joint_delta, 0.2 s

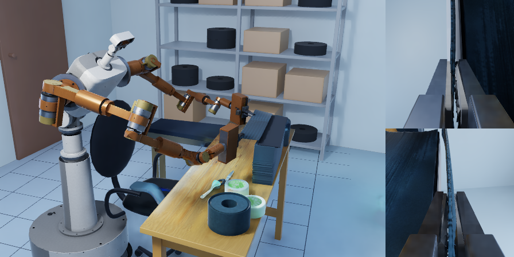R joints 30 66 -22 -61 -115 35 119, 691 16 212, 30 95 2, 5 -4 100, 2. L joints 22 44 -56 -95 0 9 35, 673 326 212, 81 -59 -5, -6 1 -100, 1. Camera 1075 -1678 875, -32 88 -34, 94 34 0

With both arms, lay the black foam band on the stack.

R498516485544485523531498 L483508510526498488503499
